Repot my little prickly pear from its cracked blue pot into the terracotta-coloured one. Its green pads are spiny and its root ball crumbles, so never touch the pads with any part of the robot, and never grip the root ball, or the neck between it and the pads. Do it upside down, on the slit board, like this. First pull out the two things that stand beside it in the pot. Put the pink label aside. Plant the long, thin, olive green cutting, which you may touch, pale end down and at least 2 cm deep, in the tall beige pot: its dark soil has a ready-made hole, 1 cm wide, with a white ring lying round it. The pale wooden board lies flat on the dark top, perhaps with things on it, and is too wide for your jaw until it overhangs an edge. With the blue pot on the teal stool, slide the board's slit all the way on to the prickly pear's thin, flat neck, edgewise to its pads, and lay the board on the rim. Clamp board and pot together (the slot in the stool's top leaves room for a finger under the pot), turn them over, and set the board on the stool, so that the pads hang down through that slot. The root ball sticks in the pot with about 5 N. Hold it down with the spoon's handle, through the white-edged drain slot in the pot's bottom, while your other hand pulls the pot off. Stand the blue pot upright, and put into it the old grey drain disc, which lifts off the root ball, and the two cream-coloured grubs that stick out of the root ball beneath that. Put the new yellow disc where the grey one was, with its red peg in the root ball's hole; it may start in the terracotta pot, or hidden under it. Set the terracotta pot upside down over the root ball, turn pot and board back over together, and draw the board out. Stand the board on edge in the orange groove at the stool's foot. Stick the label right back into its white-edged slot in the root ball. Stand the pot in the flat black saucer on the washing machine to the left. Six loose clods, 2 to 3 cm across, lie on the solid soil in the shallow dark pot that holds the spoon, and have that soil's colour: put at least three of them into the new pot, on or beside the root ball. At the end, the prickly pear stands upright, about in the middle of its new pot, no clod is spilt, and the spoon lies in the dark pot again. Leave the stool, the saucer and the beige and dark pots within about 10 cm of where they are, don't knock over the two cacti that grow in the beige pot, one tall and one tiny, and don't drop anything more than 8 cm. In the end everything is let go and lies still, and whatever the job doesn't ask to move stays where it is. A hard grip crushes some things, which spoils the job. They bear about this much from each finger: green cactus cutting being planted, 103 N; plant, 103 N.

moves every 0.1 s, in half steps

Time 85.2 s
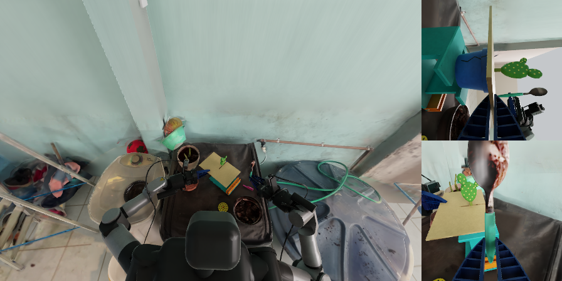C549 R562711364439525575578500563013e612727257 L505720379592500539502400497004e397714303

L516498520
L514500515
L511500512
L508500512
L505498509
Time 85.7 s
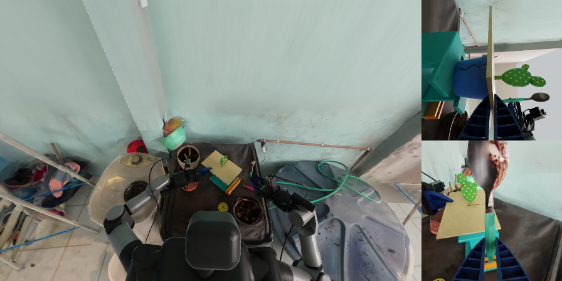C549 R562711364439525575578500563013e612727257 L508720382592500539502400497004e400714306

L506500506
L506504506
L506506506
L506506506
L503504506
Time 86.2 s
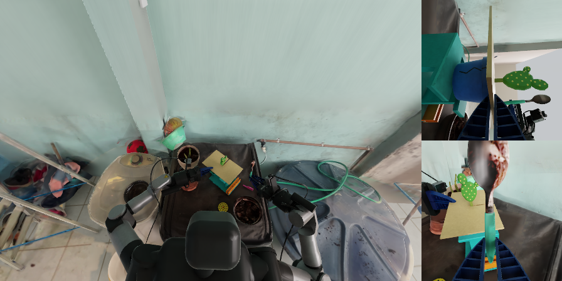C549 R562711364439525575578500563013e612727257 L509721383592500539501400497004e402715307

hold
hold
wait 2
L500502500501500501527
L500502500501500501527
L500500500500500500519
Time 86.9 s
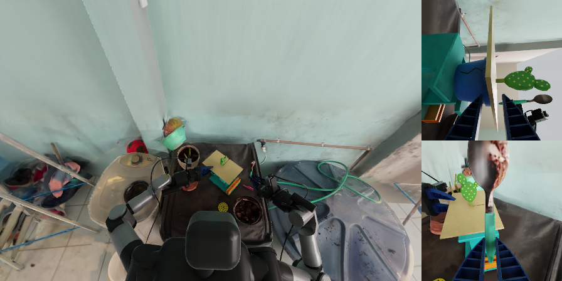C549 R562711364439525575578500563013e612727257 L509722383592500539502400496027e402715307

hold
hold
hold
hold
L496498490501488499540
L493500481500476497540
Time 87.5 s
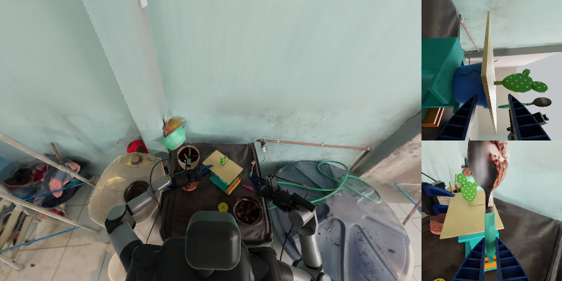C549 R562711364439525575578500563013e612727257 L509721383589499545501400496052e401716306

L494504470497476497537
L492504472497474497518
L496502482499486499507
L502504487
L507514493500488500500
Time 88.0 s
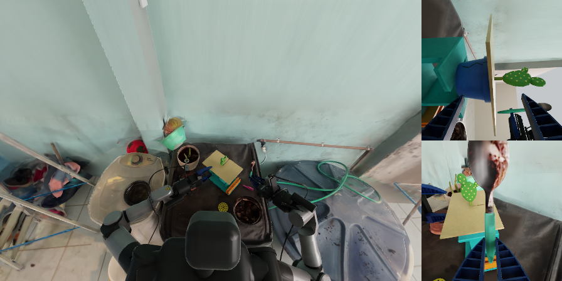C549 R562711364439525575578500563013e612727257 L508721380581499559501400496079e398719300

L519526488500476500500
L532534478497476497500
L530532480497476497500
L530524491499482499500
L534518501499488499500
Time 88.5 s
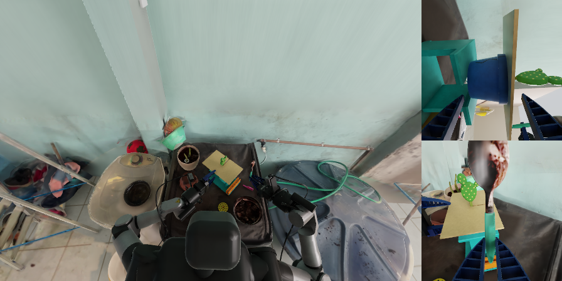C549 R562711364439525575578500563013e612727257 L514728378567498574501400497079e406730300

L528510515
L525504518
L518498519
L511500509e508492514
L510500507
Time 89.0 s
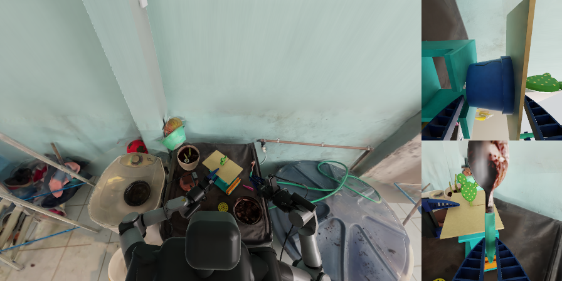C549 R562711364439525575578500563013e612727257 L519729381566498575501400497079e412732303

L510502507
L508500509
L510502507
L510500507
L510500505
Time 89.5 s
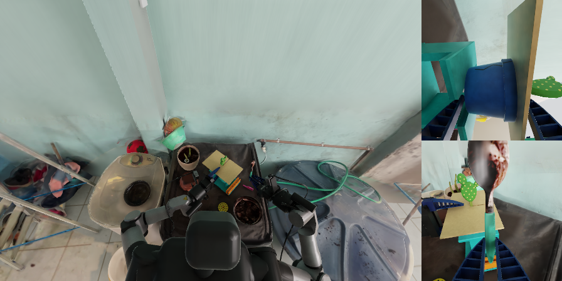C549 R562711364439525575578500563013e612727257 L520729384566498576501400497079e414732305

L508500506
L507502504
L504502502500502500460
L503500497500502500460
L501500499500500500460
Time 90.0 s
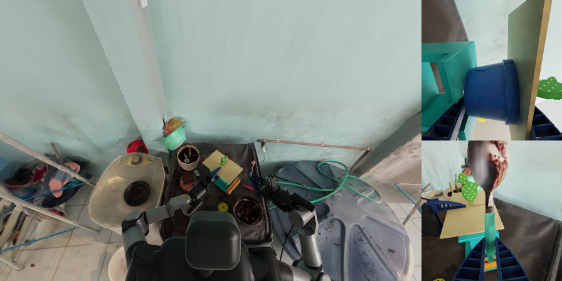C549 R562711364439525575578500563013e612727257 L521729385566498575501400497068e414731306

L501500499500500500460
L501500499500500500460
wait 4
L501462499
L501424499
L501396499
